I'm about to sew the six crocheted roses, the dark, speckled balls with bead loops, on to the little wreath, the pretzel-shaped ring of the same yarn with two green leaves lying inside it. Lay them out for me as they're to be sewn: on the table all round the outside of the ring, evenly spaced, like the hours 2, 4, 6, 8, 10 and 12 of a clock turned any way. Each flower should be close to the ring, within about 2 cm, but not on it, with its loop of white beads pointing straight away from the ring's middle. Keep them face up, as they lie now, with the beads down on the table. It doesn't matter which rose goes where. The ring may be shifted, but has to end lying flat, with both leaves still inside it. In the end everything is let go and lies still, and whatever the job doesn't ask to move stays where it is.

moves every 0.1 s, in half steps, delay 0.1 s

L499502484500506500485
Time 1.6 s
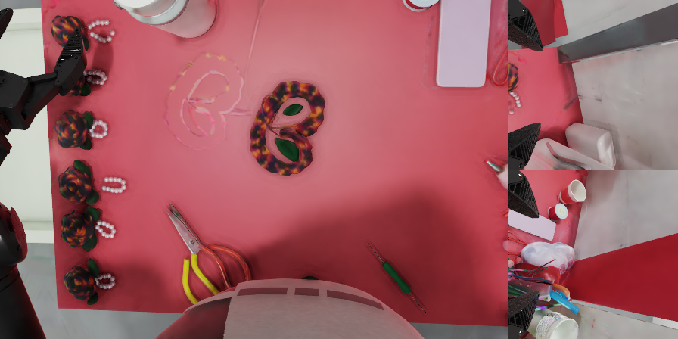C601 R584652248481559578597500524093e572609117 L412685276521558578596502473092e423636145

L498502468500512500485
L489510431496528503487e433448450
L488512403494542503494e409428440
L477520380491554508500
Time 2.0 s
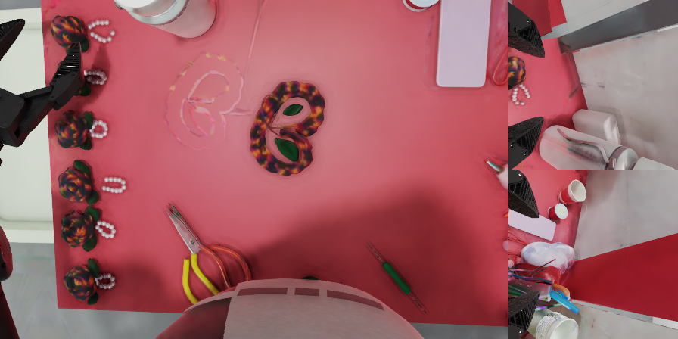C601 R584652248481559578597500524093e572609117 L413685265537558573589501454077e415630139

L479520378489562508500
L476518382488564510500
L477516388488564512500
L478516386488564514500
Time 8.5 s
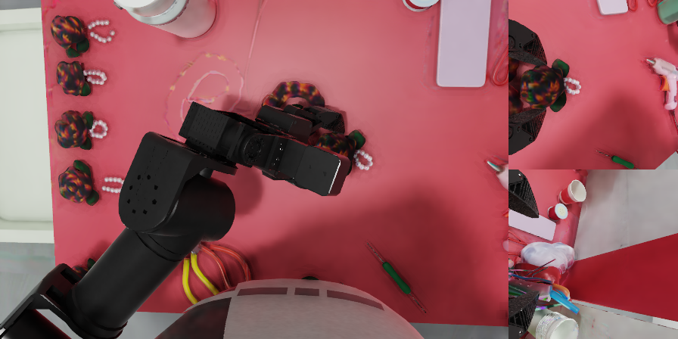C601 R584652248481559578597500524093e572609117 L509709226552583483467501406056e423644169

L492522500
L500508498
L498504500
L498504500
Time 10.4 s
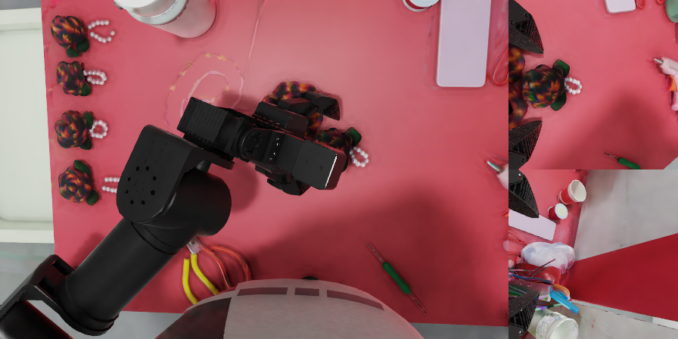C601 R584652248481559578597500524093e572609117 L507707226551584481466500406087e420644171

L458438494505494505500e457486486
L430454487505490507500e434476476
L392478478505486513500
L376488479505482517500
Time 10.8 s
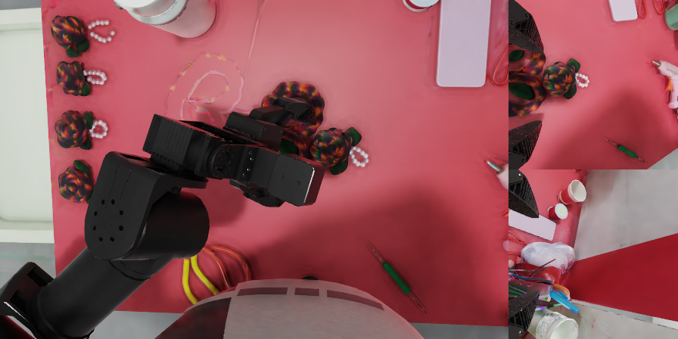C601 R584652248481559578597500524093e572609117 L494698224547588488473501404087e411639166

L366496479504478522500
L367496476504476524500
L365496477504476524500
L369496474503476524500
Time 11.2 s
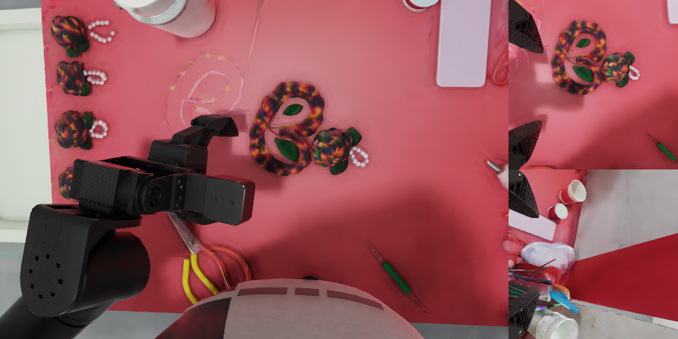C601 R584652248481559578597500524093e572609117 L470698221535594496488501401087e399630156

L365498477501474526500
L369496476499474525500
L367496476499476525500
L368496478498478523500
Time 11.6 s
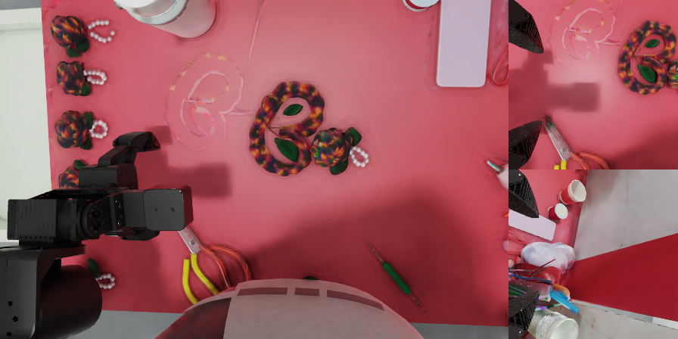C601 R584652248481559578597500524093e572609117 L439698216515599502509501400087e389616146

L369498476498480521500
L368498478497480519500
L386504481497484515500
L402510486498488513500
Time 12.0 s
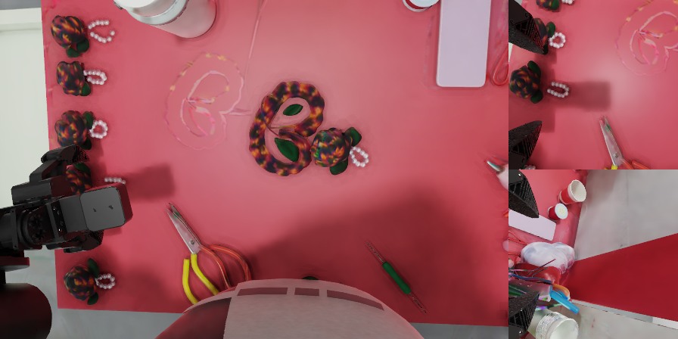C601 R584652248481559578597500524093e572609117 L414699211502600501521501402087e385605140

L439514489499494506500
L466516492
L489510496
L498504498
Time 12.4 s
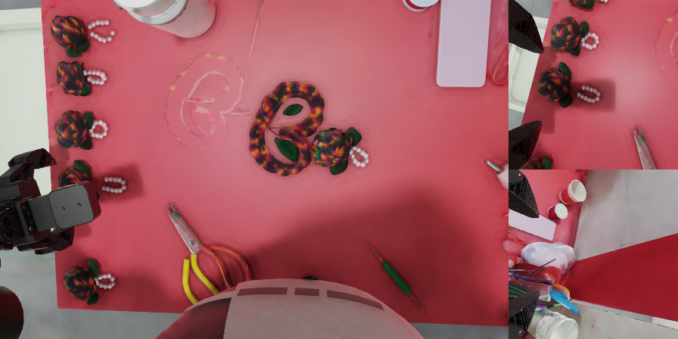C601 R584652248481559578597500524093e572609117 L406701210499600501524501403087e385602137

hold
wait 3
L502514502
L502526502
L502544498
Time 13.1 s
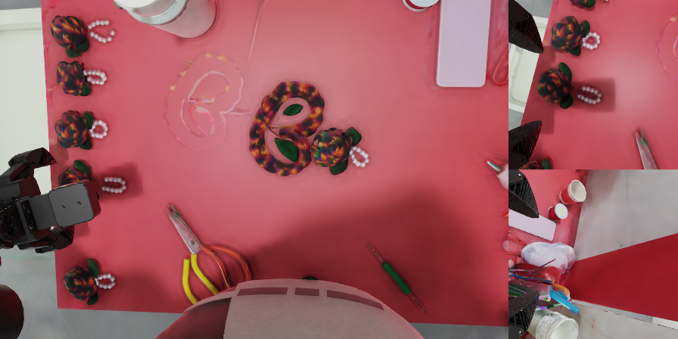C601 R584652248481559578597500524093e572609117 L406704210499600501524501403087e386603137

L504554497
L503544495
L504528497
L502512500
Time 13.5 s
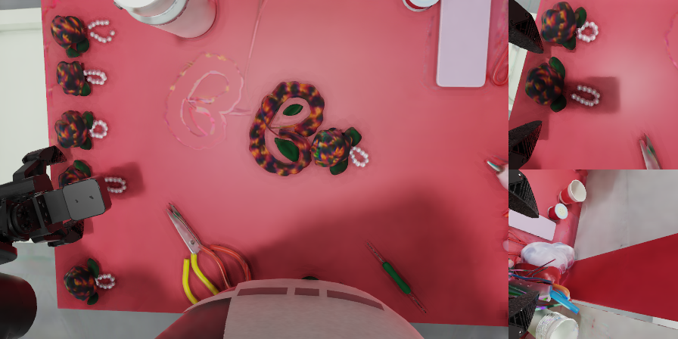C601 R584652248481559578597500524093e572609117 L406712210499600501524501403087e387607139

L502504500
hold
hold
hold
L500500500498500500460
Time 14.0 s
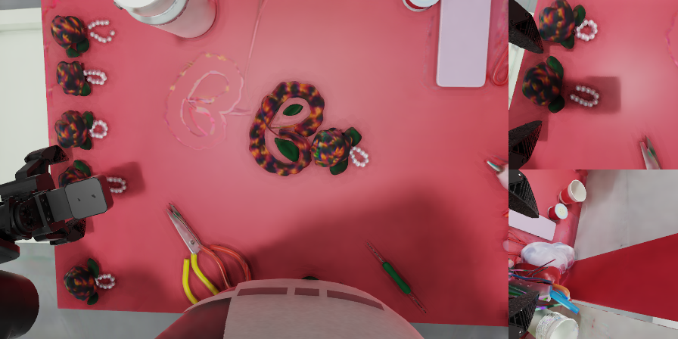C601 R584652248481559578597500524093e572609117 L406712210500600501524501403087e387607139

L500498502500500500460
L498498502500500500460
L498498500500500500465
L498482500500500500475
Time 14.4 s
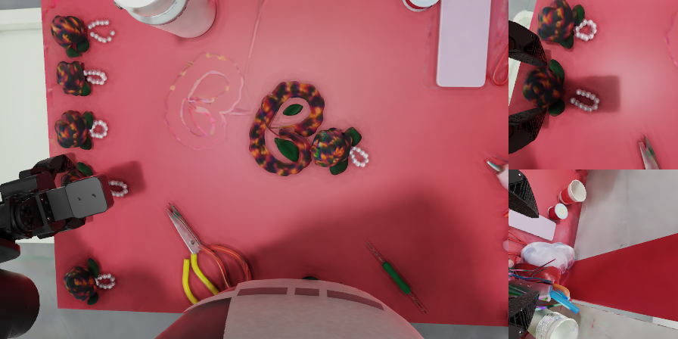C601 R584652248481559578597500524093e572609117 L406713210500600501524501403055e387607139

L498468500500500500476
L507446503500514502476
L515430505500526502490
L542440508500548500490
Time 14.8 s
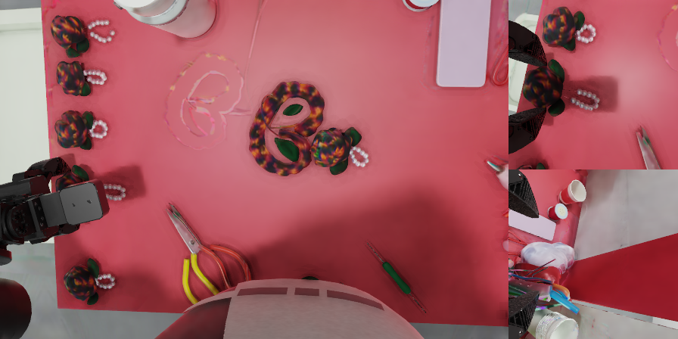C601 R584652248481559578597500524093e572609117 L408703210500600500516500401055e383602140

L563460508502562500490
L572480505500572500490
L573494500498574500490
L568498503498576500490
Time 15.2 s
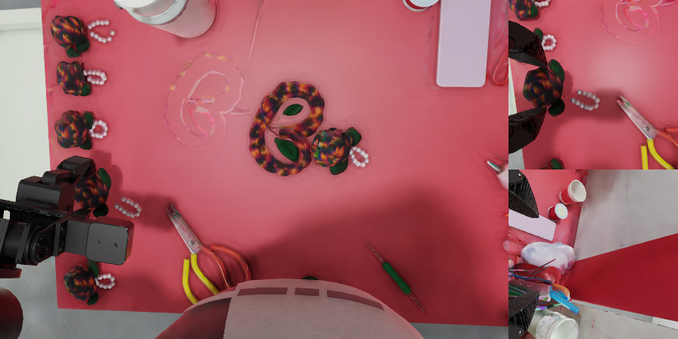C601 R584652248481559578597500524093e572609117 L421698212500600501469501405055e375597150

L566498506500576498490
L560498507500576500490
L556500508500574502490
L555500510500574502490
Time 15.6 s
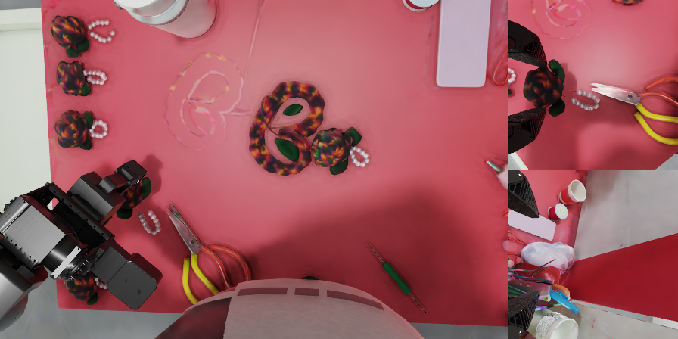C601 R584652248481559578597500524093e572609117 L434698212501600500424501435055e371598165

L557500512500574500490
L560500515502572500490
L562500517504572499490
L566500516502572498490
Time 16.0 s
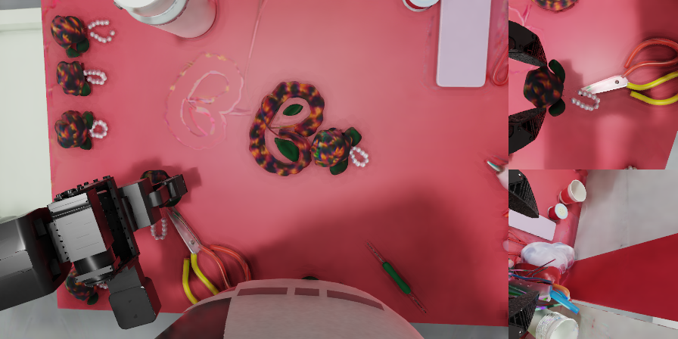C601 R584652248481559578597500524093e572609117 L446698213500600499401500485055e376610174

L568502516502572498490
L574504516502570498490
L580506515502570498490
L576514514502560498490
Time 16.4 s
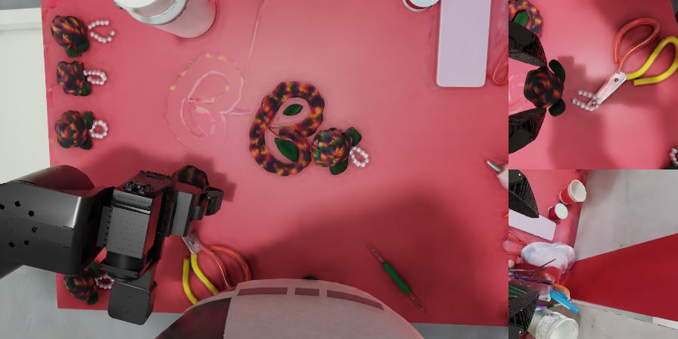C601 R584652248481559578597500524093e572609117 L457699214500600499405501530055e384622184

L569520511502550500490
L544522506500530500490e537518558
L525522503500516500490e516500542
L501516506500506502490
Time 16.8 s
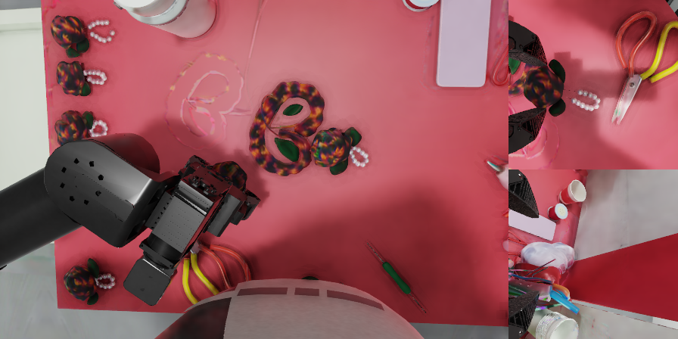C601 R584652248481559578597500524093e572609117 L469703216501600499418501557055e395630195

L500506500
hold
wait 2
L500510502502498500490
L501522504502494500490
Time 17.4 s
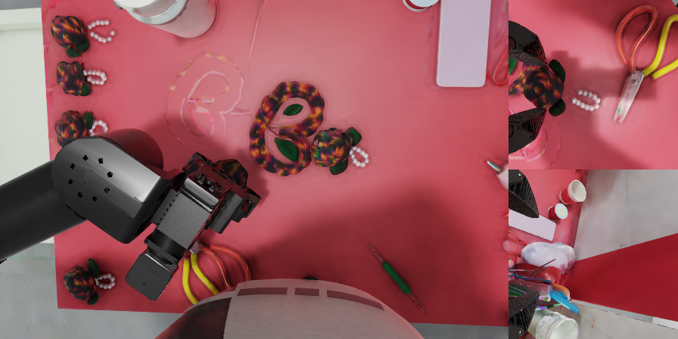C601 R584652248481559578597500524093e572609117 L469704216501600499418501558055e395630197

L498534502500492500490
L498542502
L498532500e505502503
L500520498e503500506
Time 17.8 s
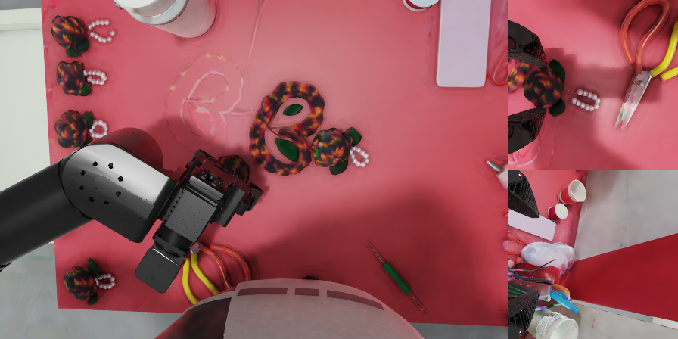C601 R584652248481559578597500524093e572609117 L469711217501600500416501555055e396631196

L498510500
L496504501
hold
hold
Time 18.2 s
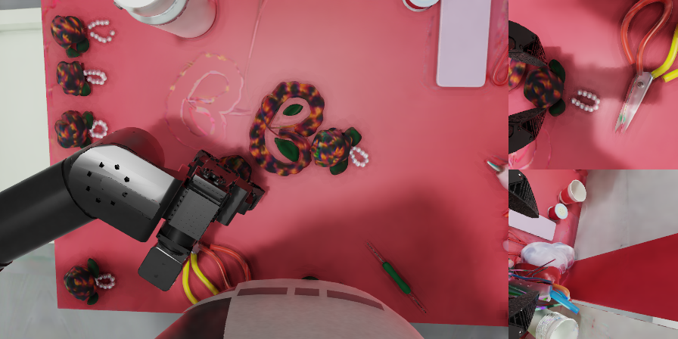C601 R584652248481559578597500524093e572609117 L469712216501600500416501555055e396631196

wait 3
L498500502500500502525
L500500500500500500525
L504482497500500498522
L502466500500500500510
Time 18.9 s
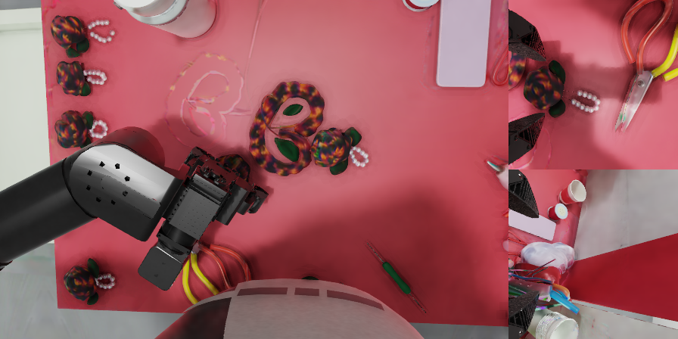C601 R584652248481559578597500524093e572609117 L469711216501600500416501555076e396630197

L491446496498504500500
L483432495498508502500
L450444473497520505500
L425462449493528507500e443444513
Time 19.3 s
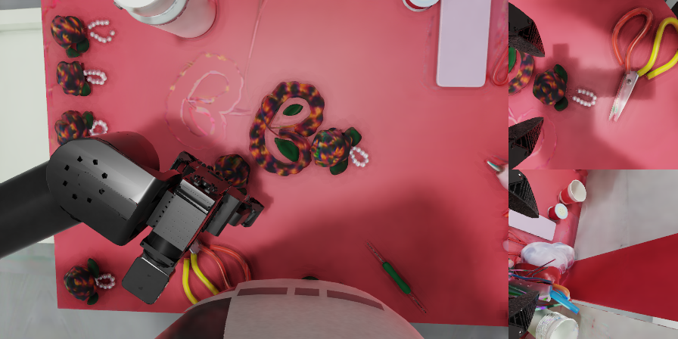C601 R584652248481559578597500524093e572609117 L466700213500600497421501561079e392626198

L397484430488538512500e443440509
L390494423487548515500
L387498420487550519500
L391498421487552519500
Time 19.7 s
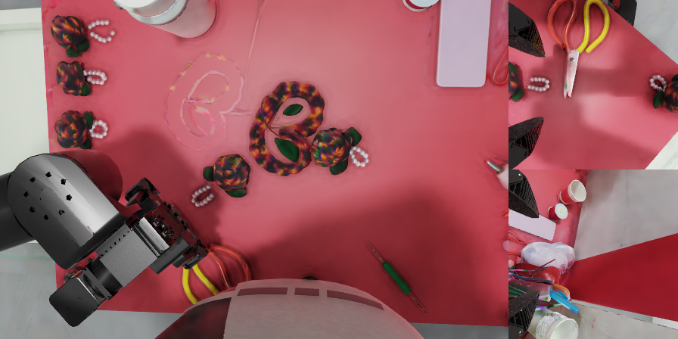C601 R584652248481559578597500524093e572609117 L444698199487599491443500582079e383617198

L393498419487552519500e476468504
L393498419490552520500e480470504
L389498417492550522500
L390500413494546520500
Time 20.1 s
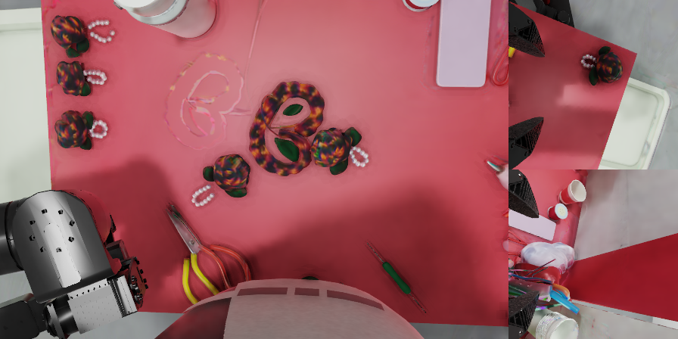C601 R584652248481559578597500524093e572609117 L422698184470595494477499597079e378612196

L403504419495536515500
L419508426494526511500
L448514451495514507500e488482490
L472514471496506503500e495490505
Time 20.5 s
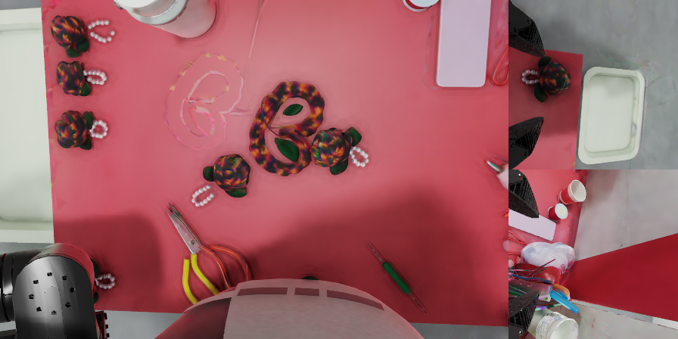C601 R584652248481559578597500524093e572609117 L406700171461592498496501600079e375609191

L489508494
L495500497
hold
hold
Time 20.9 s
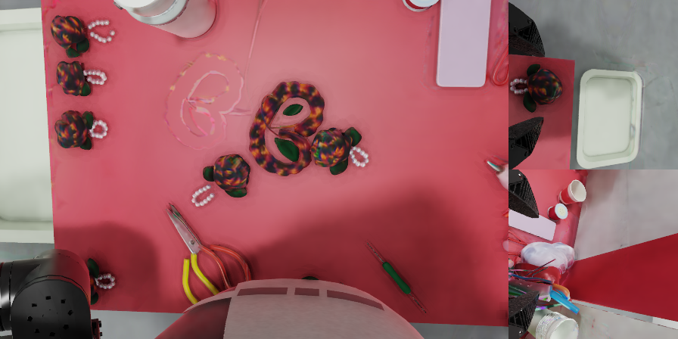C601 R584652248481559578597500524093e572609117 L405701170461592498497501600079e375608191

L500512500
L502526502
L504544501
L504554501e519524523
L504540499e516516530
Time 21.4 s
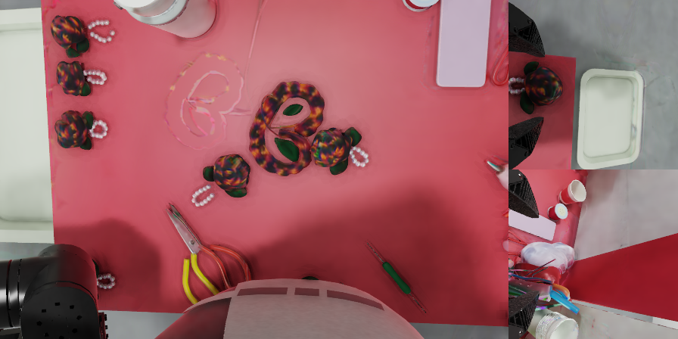C601 R584652248481559578597500524093e572609117 L405709170461592498497500600079e376610192

L500524502
L500512500
L502504500
hold
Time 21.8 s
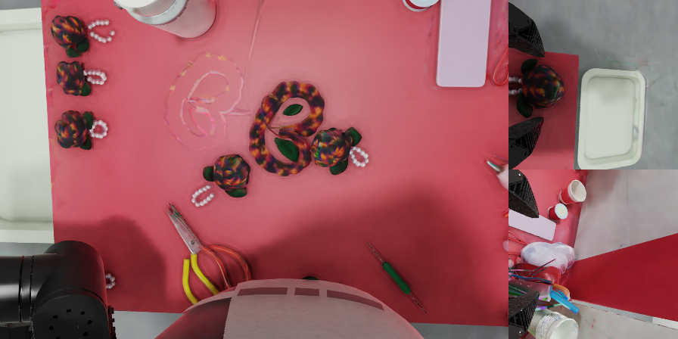C601 R584652248481559578597500524093e572609117 L405712170461592499497500600079e378612195

hold
L500500500500500500460
L500498500500500500460
L500498500500500500460
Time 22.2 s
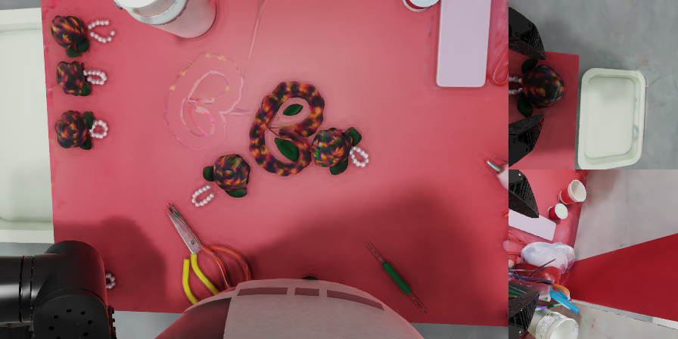C601 R584652248481559578597500524093e572609117 L405712170461592499497500600055e378611196

L500498500500500500477e504496524
L500484500500500500479e501490526
L498470502500502500479
L505448505500492500479
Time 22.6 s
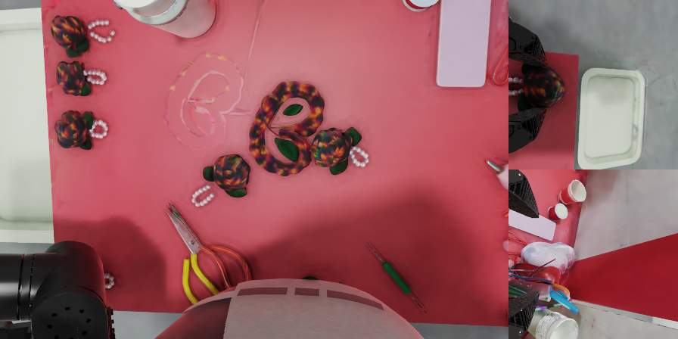C601 R584652248481559578597500524093e572609117 L405709170461592499498500600054e377609198

L508432511500482500490
L530446539502462500490
L548462562502448502490e498468543
L558482583506438501490e503474550
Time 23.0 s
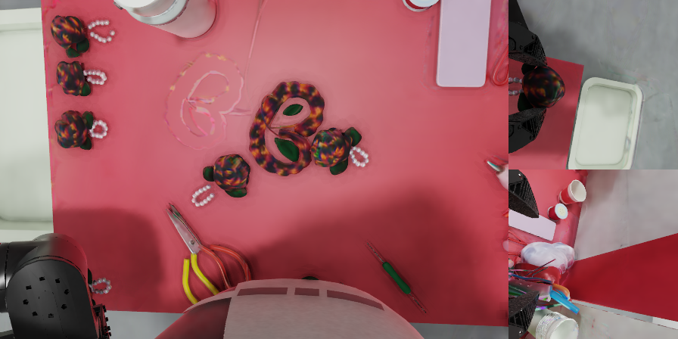C601 R584652248481559578597500524093e572609117 L411698174462592487473503596054e375604200

L559496585506434501490
L554502581504430501490
L551502578505428503490
L550502572505428503490
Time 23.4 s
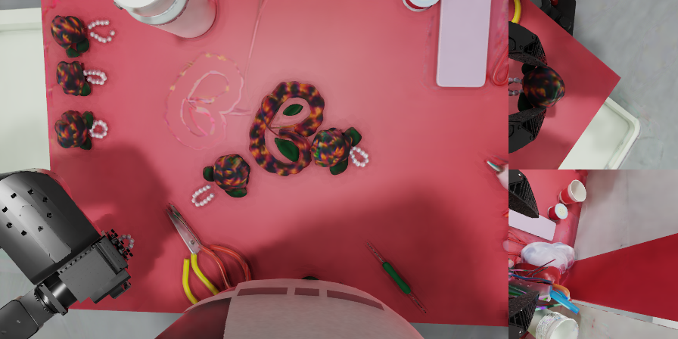C601 R584652248481559578597500524093e572609117 L423697188473592471431502572054e375600206

L547502566502428502490
L545500565502426502490
L543500565503426504490
L543500563500426502490
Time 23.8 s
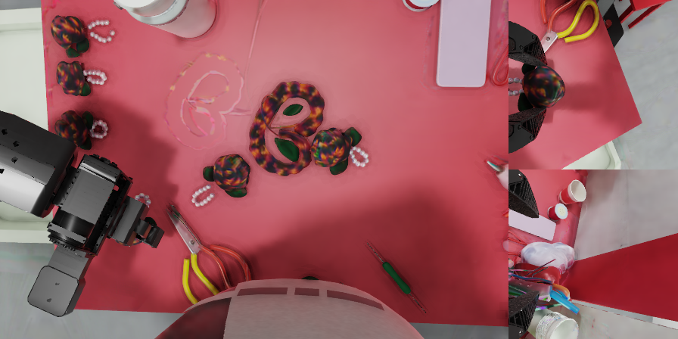C601 R584652248481559578597500524093e572609117 L435697200490592462404501528054e374597206

L544502561500426502490e492498479
L542502559501426504490e492500477
L545500557500426502490
L548500558500428502490
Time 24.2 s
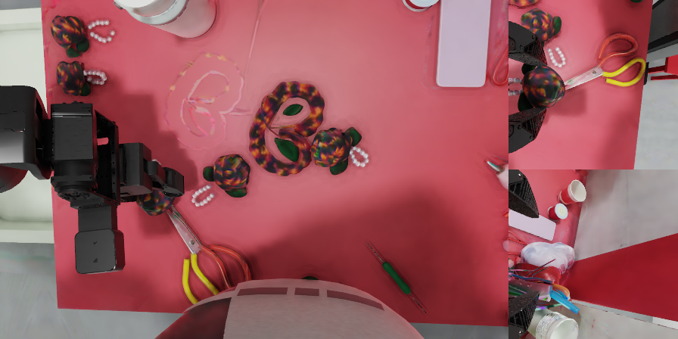C601 R584652248481559578597500524093e572609117 L445698212510592462403500474054e373597203

L550500558500428500490
L552498559500430500490
L552498559500430502490
L561502564500432500490
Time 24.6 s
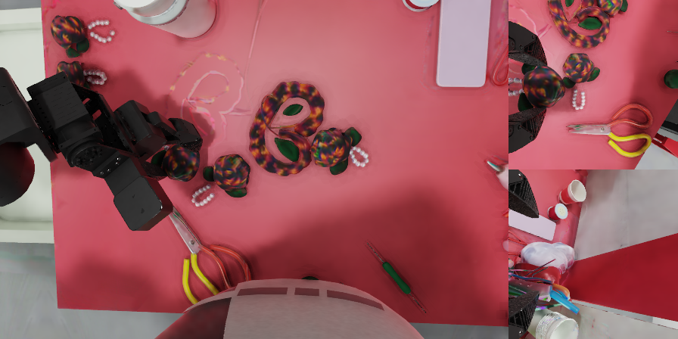C601 R584652248481559578597500524093e572609117 L455698226527592473430500429054e373599203

L567504565500436498490
L560514560500448500490e532554516
L556518550498460500490e538558515
L538524529498474498490
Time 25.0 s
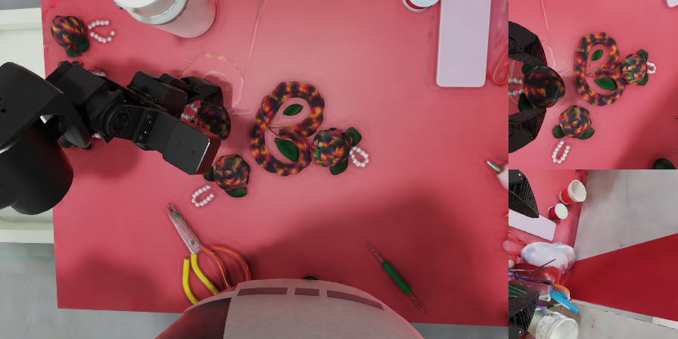C601 R584652248481559578597500524093e572609117 L467701238536592486463500407054e378606205

L517524515500486500490
L500518500498494502490
L502506498
hold
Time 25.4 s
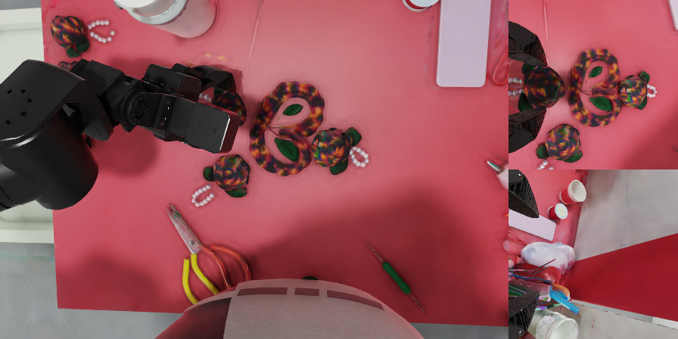C601 R584652248481559578597500524093e572609117 L470703241537592489468501405054e381610206

hold
L498502498
L498502498
L499502496
hold
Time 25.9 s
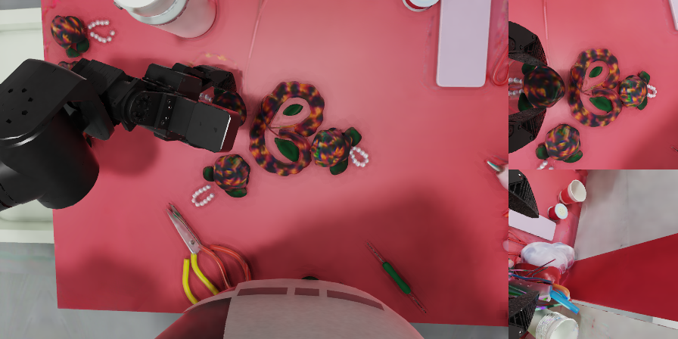C601 R584652248481559578597500524093e572609117 L470704241537592488468501405054e381610206

hold
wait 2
L502510500
L504522501500502498490
L504536501
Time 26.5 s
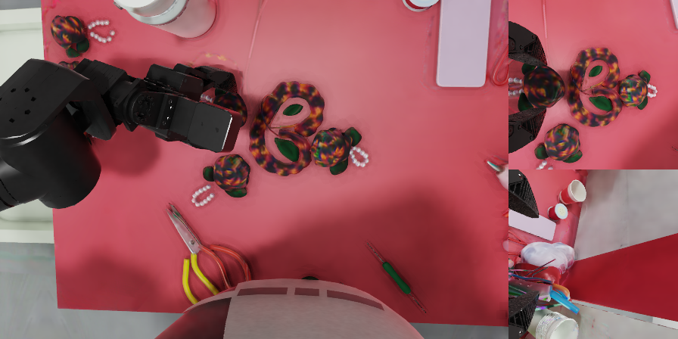C601 R584652248481559578597500524093e572609117 L470705241537592488467501405054e382611206

L500544500500502500490
L500536498
L498524498
L498512498
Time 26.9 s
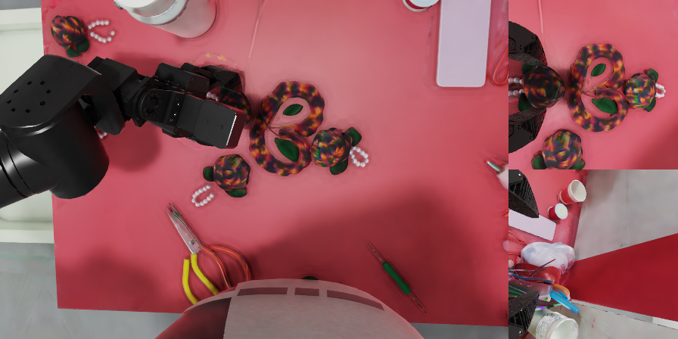C601 R584652248481559578597500524093e572609117 L471712241537592487467501406054e383613207

L500506498
hold
hold
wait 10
L500498500500500500526
